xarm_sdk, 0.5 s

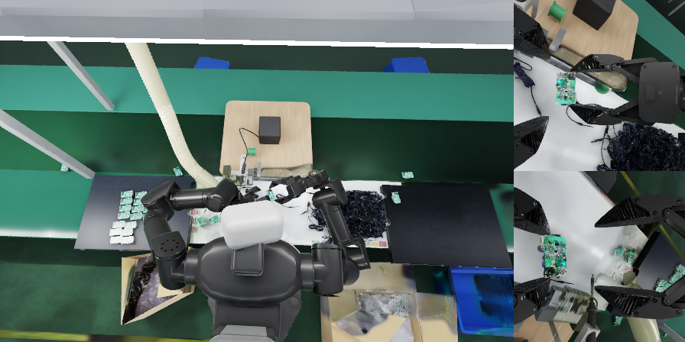R 350 -81 199, -5 69 -72, 84 41 34, 56. L 314 -37 238, 51 -44 -74, -85 -42 -33, 75. Camera -40 -34 1407, 38 3 -92, 4 -100 -1
right.set_servo_cartesian([350.2, -80.9, 199.1, 154.7, -37.1, 132.0])
right.set_gripper_position(512)
left.set_servo_cartesian([314.2, -37.4, 237.8, -156.2, -35.8, -77.9])
left.set_gripper_position(691)

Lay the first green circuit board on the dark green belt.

right.set_gripper_position(404)
left.set_servo_cartesian([312.5, -34.4, 242.3, -155.5, -35.6, -78.7])
left.set_gripper_position(702)
